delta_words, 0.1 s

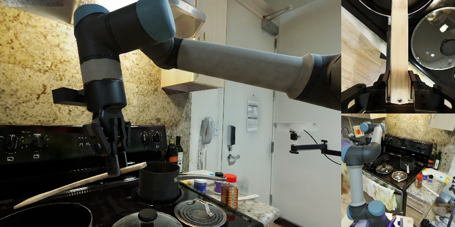R -98 95 333, 23 97 -5, 20 0 98, 23. Camera 400, 0 -2 100, 100 -4 0

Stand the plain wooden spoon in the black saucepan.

R left 1 near 5 tipaway 0 close 23
